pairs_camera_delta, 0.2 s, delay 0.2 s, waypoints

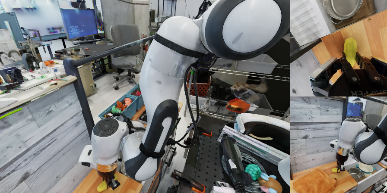R -157 359 598, -14 80 58, 65 52 -56, 30. Camera 644, 0 -86 -52

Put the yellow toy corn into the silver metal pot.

position x=+62 y=-70 z=+69 rotation rx=-0.2 ry=+20.2 rz=+4.3 grip=-30
